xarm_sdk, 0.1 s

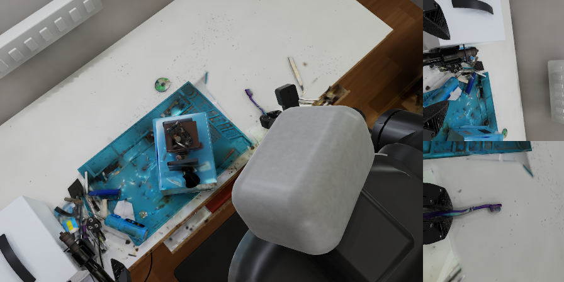R 305 -284 12, 59 -18 -79, -30 -95 -1, 10. L 273 337 207, 80 -21 -57, -26 -97 -1, 92. Camera 112 126 1013, 23 -21 -95, -67 -74 0
right.set_servo_cartesian([304.6, -284.4, 11.7, -179.6, -38.0, -17.8])
right.set_gripper_position(89)
left.set_servo_cartesian([272.9, 337.5, 207.2, -179.0, -55.6, -15.6])
left.set_gripper_position(850)

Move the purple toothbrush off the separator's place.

right.set_servo_cartesian([304.0, -284.4, 25.2, -179.7, -37.7, -17.7])
right.set_gripper_position(0)
